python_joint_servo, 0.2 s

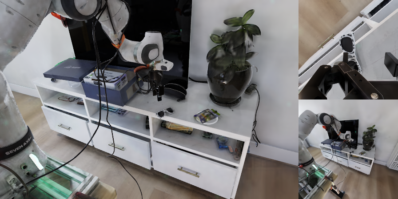R joints -19 47 5 -95 -10 142 33, 640 -169 115, -4 -2 -100, 64 77 -4, 62. Camera -187 -624 700, 72 44 -54, 48 -87 -7
arm.servo_j([-0.327, 0.825, 0.080, -1.665, -0.175, 2.471, 0.570])
arm.gripper.move(0.062)

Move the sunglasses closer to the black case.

arm.servo_j([-0.362, 0.859, 0.091, -1.629, -0.210, 2.499, 0.446])
arm.gripper.move(0.063)
